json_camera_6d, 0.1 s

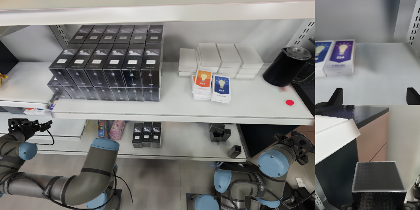R 615 176 658, 81 -6 58, 44 71 -55, 45. L -700 101 912, 7 -35 93, 100 2 -7, 88. Camera 1187, -3 -61 -80
{"right": {"position": [0.615, 0.176, 0.658], "rotation": [0.381, -0.702, -0.602, 0.440, 0.710, -0.549], "gripper": 0.045}, "left": {"position": [-0.700, 0.101, 0.912], "rotation": [-0.004, -0.936, -0.353, 0.998, 0.021, -0.066], "gripper": 0.088}}

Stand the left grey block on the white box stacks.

{"right": {"position": [0.613, 0.132, 0.600], "rotation": [0.354, -0.744, -0.567, 0.547, 0.656, -0.520], "gripper": 0.005}, "left": {"position": [-0.700, 0.101, 0.912], "rotation": [-0.004, -0.936, -0.353, 0.998, 0.021, -0.066], "gripper": 0.088}}
